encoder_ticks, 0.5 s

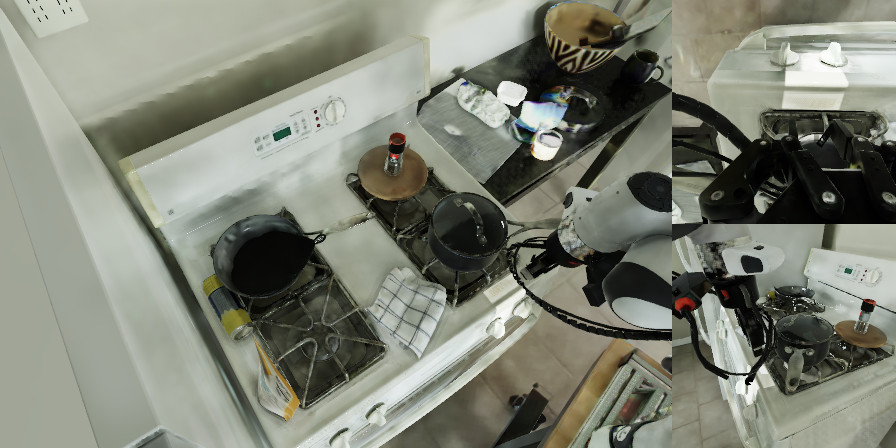R joints 11 -38 -25 -158 -22 132 14, 374 -93 125, 17 -5 -98, 20 98 -1, 39. Camera 360 491 950, 39 -38 -84, -70 -71 0
2172,1615,1759,246,1803,3548,2209,39

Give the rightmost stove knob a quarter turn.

2154,1654,1706,171,1777,3622,2180,39
